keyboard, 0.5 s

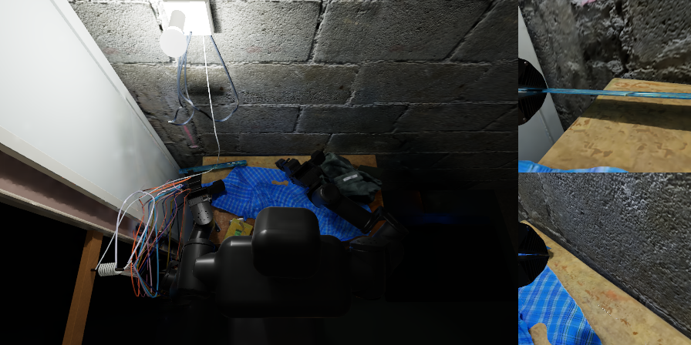R 82 1163 515, -48 68 55, 44 73 -52, 0. L -342 1275 515, -37 49 79, 9 86 -50, 3. Camera 1306, -1 93 37, 100 1 0

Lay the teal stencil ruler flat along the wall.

L> d52 r6 w29 k3 e4 j1 x3
